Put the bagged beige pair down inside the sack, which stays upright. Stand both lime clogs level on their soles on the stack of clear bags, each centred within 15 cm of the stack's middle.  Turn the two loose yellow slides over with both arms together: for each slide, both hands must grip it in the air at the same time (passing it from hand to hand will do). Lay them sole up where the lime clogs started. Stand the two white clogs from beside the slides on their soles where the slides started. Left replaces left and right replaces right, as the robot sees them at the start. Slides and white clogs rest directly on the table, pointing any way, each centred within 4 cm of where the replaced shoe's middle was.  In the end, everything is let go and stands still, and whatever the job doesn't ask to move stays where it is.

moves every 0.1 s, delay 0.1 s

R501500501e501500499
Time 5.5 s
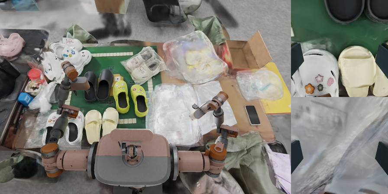C561 R588776371497596529578485560078e629776342 L393764399500600498600500502078e368759365

R505500503501501500500e506500496
R509502506502502499500e512500491
R515504509503502499500e518500486
R521506511504502498500e523500480
R527507512504503497500e527499475
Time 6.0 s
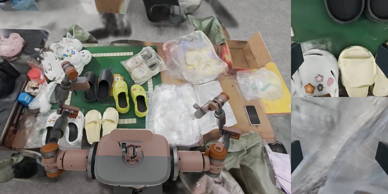C561 R593778374499595532578480559078e636776337 L393764399500600498600500502078e368759365

R533507514505503495500e531496471
R540507516506503492500e535494466
R549507516507503490500e537491461
R557505515508502488500e539488455
R564502514508501485500e540482451
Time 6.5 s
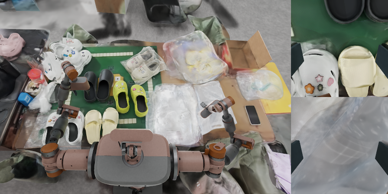C561 R614782382514589543575462554078e652772319 L393764399500600498600500502078e368759365

R571497512507500481500e539476449
R578491509507498477500e538470446
R582484506506496474500e536463442
R584477502504494471500e532455442
R583468499502492467500e528448442
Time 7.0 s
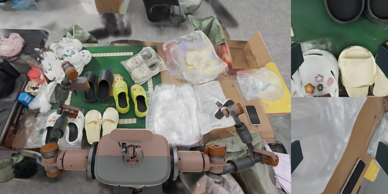C561 R647778387541573554550432554078e668759295 L393764399500600498600500502078e368759365

R580458497500490464500e523441444
R573450496497488461500e517434447
R563443496494486458500e511427451
R553437497491484456500e503423455
R537435500486482455500e496417462
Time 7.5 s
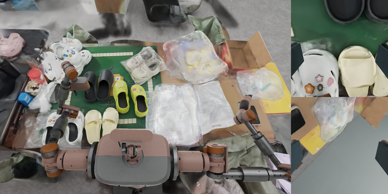C561 R684753387566534567473427563078e676724268 L393764399500600498600500502078e368759365

R523436502483480453500e488413469
R509440506480479453500e480412475
R497448507477478452500e473412484
R485458510474477453500e465413492
R476470510472476453500e459416500
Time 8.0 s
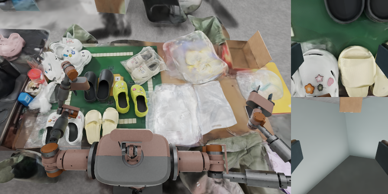C561 R688728390555511583417495555078e668686257 L393764399500600498600500502078e368759365

R470482508470476454500e453421508
R467495504468476455500e448426514
R467505500467476457500e443432520
R469514494465476458500e440440525
R473519488464476460500e438447528
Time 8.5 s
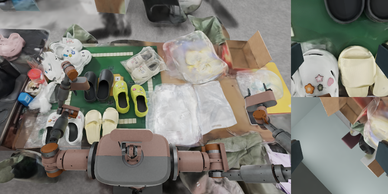C561 R670727392527534590444581486078e641648264 L393764399500600498600500502078e368759365

R478522482465477464500e436455531
R485522476465478466500e436463533
R490520471465479468500e437471533
R494516468466481470500e439478531
R499512465467481472500e441484530
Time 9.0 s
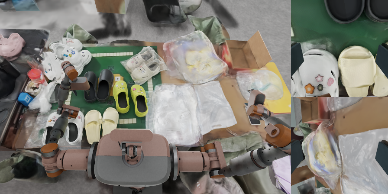C561 R663738380525568569504570429078e614630278 L393764399500600498600500502078e368759365

R501507465468483475500e444489529
R501501466470487479500e445493528
R504496469472487480500e450497525
R505493473476490484500e458500521
R504491478480492486500e464502517
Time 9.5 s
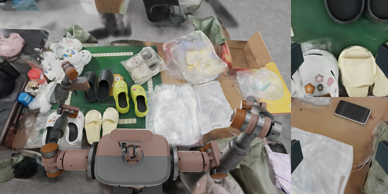C561 R665741361541584535546514412078e589625291 L393764399500600498600500502078e368759365

R502490482483493488500e469503514
R501491487486495491500e476503511
R501493491490497494500e483502508
R500495496495498497500e489502504
R498497501e495501501
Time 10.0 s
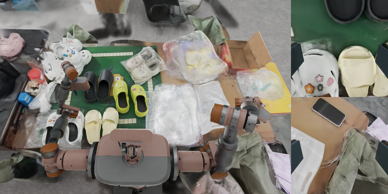C561 R667738352552583517554483417078e577626297 L393764399500600498600500502078e368759365

R498498503
R498499503
R498499503
R498499503
R498499502
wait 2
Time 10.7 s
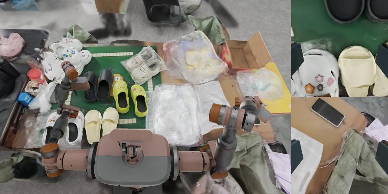C561 R667737352553583517554482418078e574627298 L393764399500600498600500502078e368759365

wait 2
R486502509501500501500
R471504518502500502500
R453507529503499503500
R441509537504498504500
R435509541504498504500e480504500
R435509540505498504500e488503499
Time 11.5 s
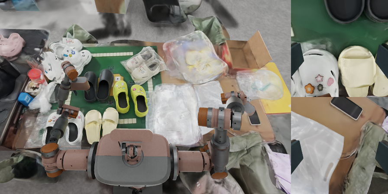C561 R643741367548585522553492416078e566628299 L393764399500600498600500502078e368759365

R434509540504497504500
R435509540504498504500
R435509541504498504500
R434510540504497504500
R434510540504497504500
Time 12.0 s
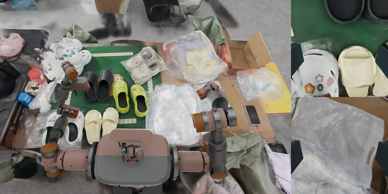C561 R614744386542586530554503416078e563630302 L393764399500600498600500502078e368759365

R434510540504497505500
R434510540504498505500
R434510540504498504500e504509530
R434510539504498504500e504512534
R434511539504498505500
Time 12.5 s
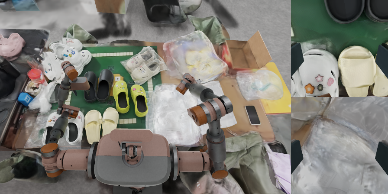C561 R578749409534586538555515418078e563635316 L393764399500600498600500502078e368759365

R434511539504498505500
R434511539504498504500e502522542
R434511539504498504500e503526544
R434511539504498505500
R435511539505499505500
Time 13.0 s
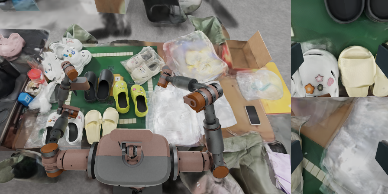C561 R546753430526585546555527421078e563647337 L393764399500600498600500502078e368759365

R434511539505499505500e500544549
R436511537504499505500e501551550
R439512535503499505500
R452510526502499504500
R464509519501500504500
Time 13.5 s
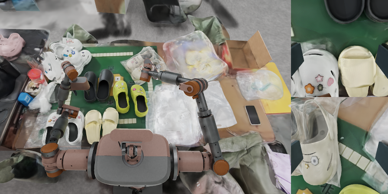C561 R518757447520582553554536424078e562667356 L393764399500600498600500502078e368759365

R481506509
R493504502
hold
hold
hold
R504508508501499499492
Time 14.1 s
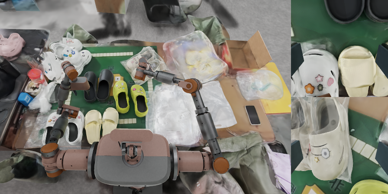C561 R511759451518582554553538424078e560678362 L393764399500600498600500502078e368759365

R508517517502498498492
R514530527502498497482
R518538533502498496484e504542519
R519542534502498496480e503547518
R517543533501499497484
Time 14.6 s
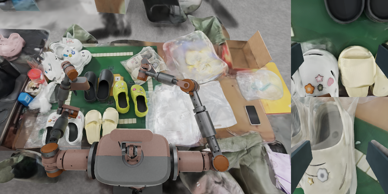C561 R518773465521579558558538428048e561691367 L393764399500600498600500502078e368759365

R512538525501499498492
R508534516
R504529510
R503527508
R502521505
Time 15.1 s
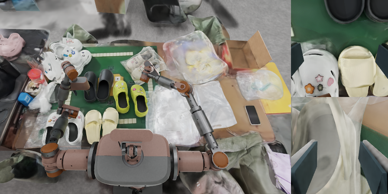C561 R523789474522578559560537429041e560708371 L393764399500600498600500502078e368759365

R502516504
R501508502499500500460
R500504500499500501460
R499501500500500501478
R499501500501501500488
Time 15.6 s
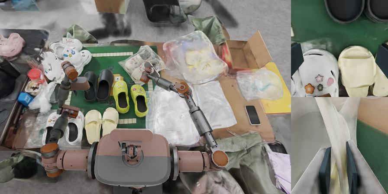C561 R523792475522578559561536429012e560714372 L393764399500600498600500502078e368759365

R499500500500501500490
R500501500500500501491
R499501500500500501491
hold
hold
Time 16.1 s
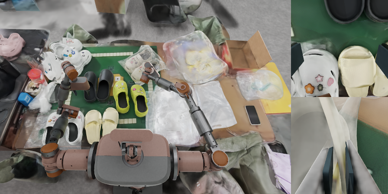C561 R523792475521578559561537429009e561714372 L393764399500600498600500502078e368759365

hold
hold
R501488499
R502476499
R503460499
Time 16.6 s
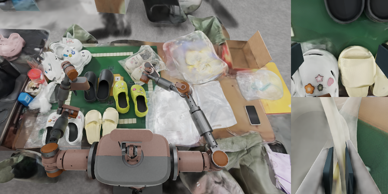C561 R523791474521579558560536429009e561712372 L393764399500600498600500502078e368759365

R504446500
R505441498
R506441495
R515447482500502500492
R523453470499504500492e537463495
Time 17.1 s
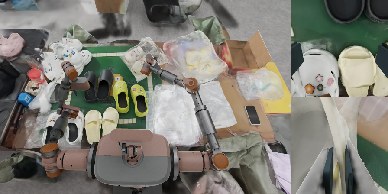C561 R525766471521579558559536428009e568696371 L393764399500600498600500502078e368759365

R531470456498505499492e547466494
R535485448498506499492
R537494444498504498492
R538497444498505498492
R539498443497505498493
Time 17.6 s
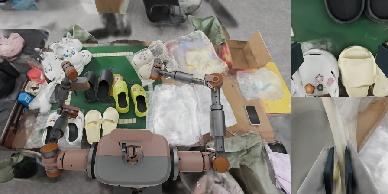C561 R543757443529581551551532420008e591679365 L393764399500600498600500502078e368759365

R538498443497505499493e534469479
R538498443498506499493e531468476
R539497444498506498493
R538497444498505499493
R538498443498506499493
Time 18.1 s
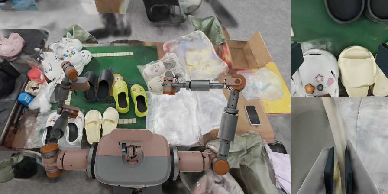C561 R560758415534583544543528414008e606667356 L393764399500600498600500502078e368759365

R537500444497505499493e523476472
R535503446497505499493e520476471
R530515457499504499493
R523527467499502499493
R515536479
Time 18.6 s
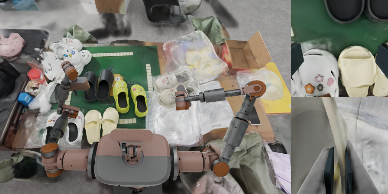C561 R576762389539585537534524409008e617660346 L393764399500600498600500502078e368759365

R509541488e487506512
R505536494e482504512
R504528497
R502518500
R500512501
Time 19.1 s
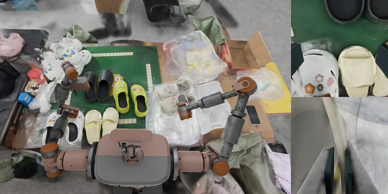C561 R580780383539585535534523409008e614663351 L393764399500600498600500502078e368759365

R500505501501500499537
R500501502501500499537e493496500
R500500501500499499522e495495498
hold
hold
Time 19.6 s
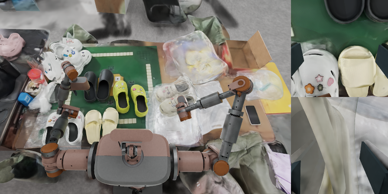C561 R580781384540584537533524409044e612663351 L393764399500600498600500502078e368759365

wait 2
R498490499
R496480498
R494466497500500501500
R493457497499500502500
R496457513493499510509e532480463
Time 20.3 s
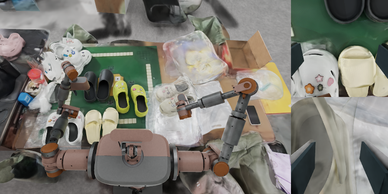C561 R578770382539585535534522409044e617660346 L393764399500600498600500502078e368759365

R500461530488499518509e550496465
R506466544485501524513
R508473548482501527511
R509477547482502527513
R508478546482502525510
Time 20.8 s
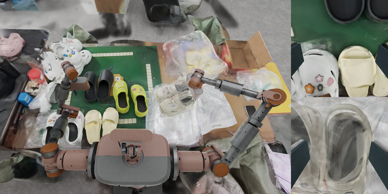C561 R581754402502600509534508406070e634664338 L393764399500600498600500502078e368759365

R506483536486501519508e497522522
R504488527489501515505e491515520
R501494514494501507500
R500499506
hold
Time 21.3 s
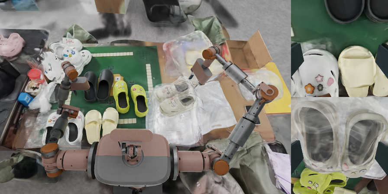C561 R583748414481598494532500405077e636674345 L393764399500600498600500502078e368759365

hold
hold
R500509499497500510500
R500518498495501519500
R503530497491503529500
R503537495487503536500
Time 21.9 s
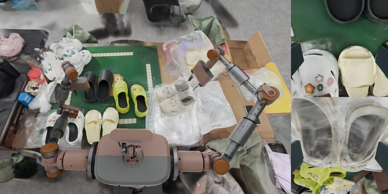C561 R581754412457590487533502406077e641683346 L393764399500600498600500502078e368759365

R501540496487505537500
R498543496487505535500
R492537495492503521500e504539507
R486532495496502508500e499518505
R483524494
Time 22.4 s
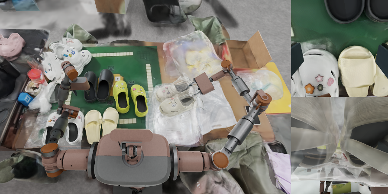C561 R579773410422558478527501404077e649707348 L393764399500600498600500502078e368759365

R484522494
R487517495
R490513496
R495507498500500500460
R499503499500500500460
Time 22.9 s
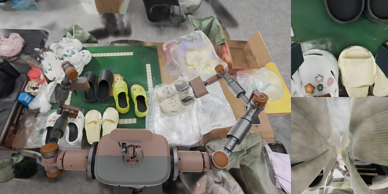C561 R573780409421558478527500404068e649709349 L393764399500600498600500502078e368759365

R500501500500500500460
R500501500500500499460
R500501500500500499460
R501500500500500500460
R500500500500500500460
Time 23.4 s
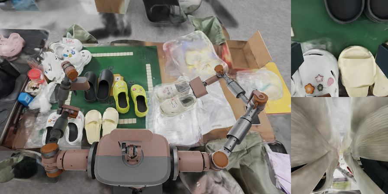C561 R573780408421557478527500404044e649709349 L393764399500600498600500502078e368759365

hold
R501488500
R504476500
R506459499
R507447500
R514443493494505498490
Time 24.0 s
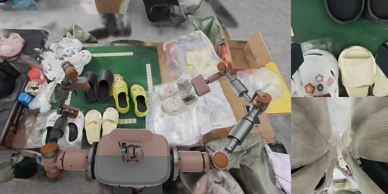C561 R575770408422559478527499404044e650704346 L393764399500600498600500502078e368759365

R522445485487511494490
R533455474480517490490e517462464
R538464467476522488490e519463458
R541473463473524487490
R542477462473524486490
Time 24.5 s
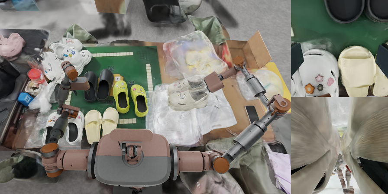C561 R590749396426564479495463407043e657688332 L393764399500600498600500502078e368759365

R541478461473524486490
R540479460473524486490
R540481458474524486490
R539482457474525486490
R537485454475525486490e506483456
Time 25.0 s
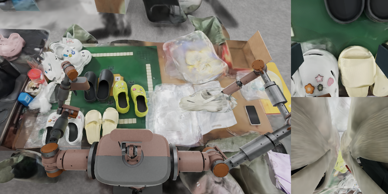C561 R612738373434571476441431458043e664679308 L393764399500600498600500502078e368759365

R537487451475526486490e504483454
R536489446476527485490
R534491444477526484490
R531496440478526484490
R530498438479526483490
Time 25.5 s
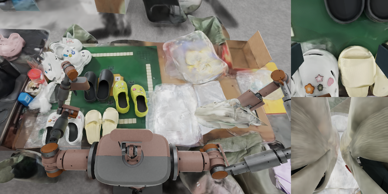C561 R628734348442577473419445518043e666674287 L393764399500600498600500502078e368759365

R528500440481524484490e491488446
R526500442482523484490e483479451
R520499454486519487490
R515499466490514491490
R508500483495507496490
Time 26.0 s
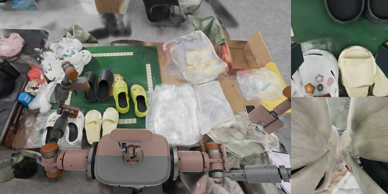C561 R641734321451582469425479563043e662670265 L393764399500600498600500502078e368759365

R502499494e495494497
Re497495500
hold
hold
R499503499499501500490e497495502
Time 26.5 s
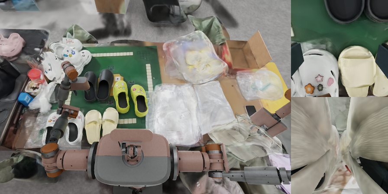C561 R642734318452582469427483566043e659665263 L393764399500600498600500502078e368759365

R497509494496502502490e489482507
R496517487493504503490e479467516
R497523481490507502490e468455526
R501525476490510500490e459449536
R506522473491512496490e453450544
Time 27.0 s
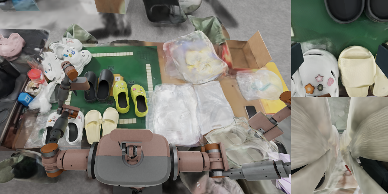C561 R640742313447577465431485571043e651654269 L393764399500600498600500502078e368759365

R513517472493514492490e450457548
R517511474495512489490e453467547
R518505479496510489490e461477540
R512501487497506492490e475488526
R505499494498503496490e489495511
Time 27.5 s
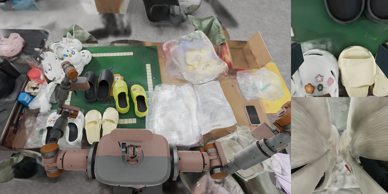C561 R647748302451581469444499583043e630637289 L393764399500600498600500502078e368759365

R501499498
hold
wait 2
R500512499
R500525499
R499540499
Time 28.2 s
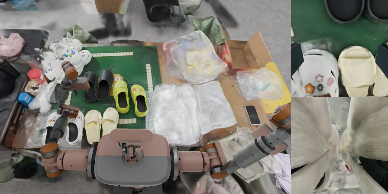C561 R648751301453582469446501584043e630637293 L393764399500600498600500502078e368759365

R499551500
R499555499
R499555499
R498555499
R498555499
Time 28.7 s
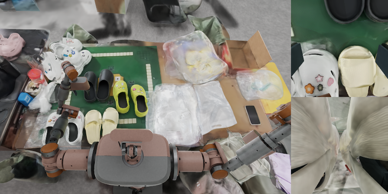C561 R648777301453583469446501584043e643647300 L393764399500600498600500502078e368759365

R498552499
R499550499
R499546499
R499543499
R499539499
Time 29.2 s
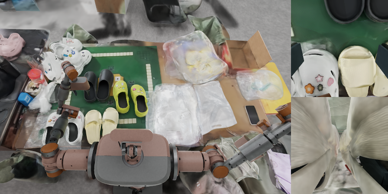C561 R647802300453582469446501584043e657664307 L393764399500600498600500502078e368759365

R499537499
R498534499502500498490
R498533500503500496490
R497531499504500495490
R496529498504500494490
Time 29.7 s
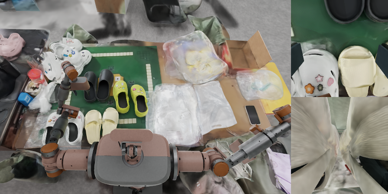C561 R648821301456585472446500584043e664677311 L393764399500600498600500502078e368759365

R492528497503500495490
R488528496502500496490
R486529494502500497490
R486529493502499497490
R487531493503500497490
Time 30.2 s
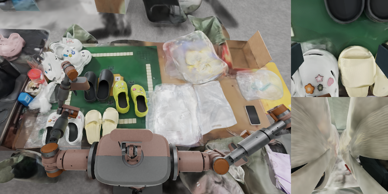C561 R643837299465591477445500584043e666687317 L393764399500600498600500502078e368759365

R489533492504500496490
R490536490505500496490
R490537489505500497490
R490538489505501497490
R492540489505501497490
